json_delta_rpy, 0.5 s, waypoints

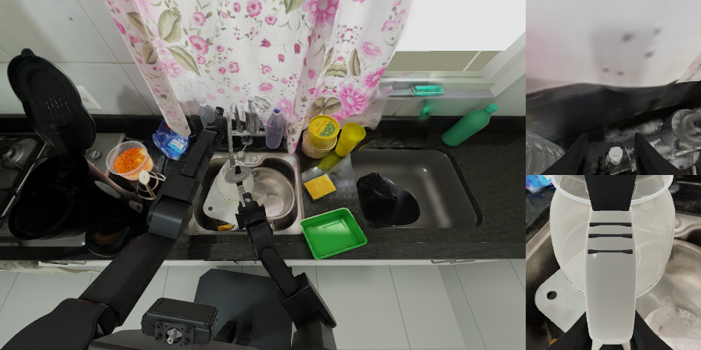R 524 1 89, 73 46 -51, 49 -87 -8, 26. L 863 142 91, 81 -11 -57, -14 -99 0, 34. Base. Camera 273 -104 832, 45 6 -89, 14 -99 0

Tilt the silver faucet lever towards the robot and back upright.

{"right": {"rotation": {"roll": 0.0, "pitch": -0.1, "yaw": 0.0}, "grip": 0.00}, "left": {"position": {"x": -0.2, "y": 0.1, "z": -2.1}, "rotation": {"roll": 0.2, "pitch": 0.2, "yaw": 0.1}, "grip": 0.30}, "base": {"forward": -0.1, "left": 0.0, "turn_left": 0.0}}
